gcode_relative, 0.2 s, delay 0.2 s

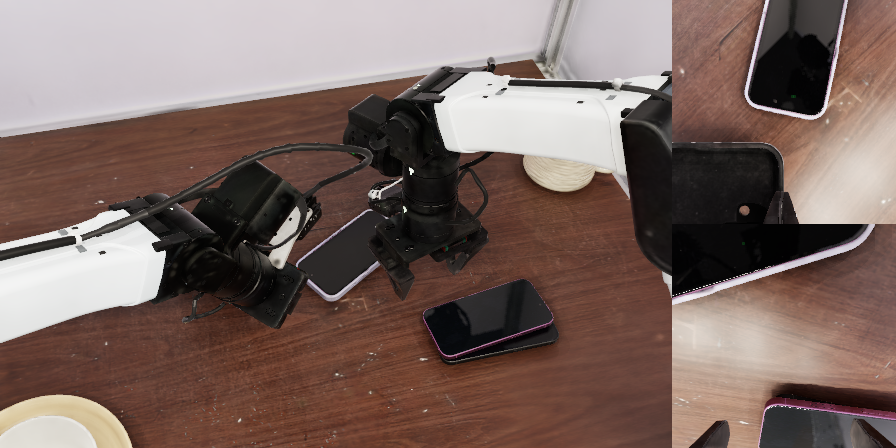R 306 -204 57, -9 -4 -99, 28 -96 2, 73. L 315 -29 67, 34 -35 -87, -73 -69 0, 1. Camera -124 2 705, 63 -14 -76, -22 -98 0

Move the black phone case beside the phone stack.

T1 G91 G1 X-17.4 Y-14.6 Z0.4 A0.8 B-0.2 C18.8 S86.6
T2 G91 G1 X-46.4 Y-20.0 Z-1.7 A-0.8 B-0.7 C-5.8 S0.0
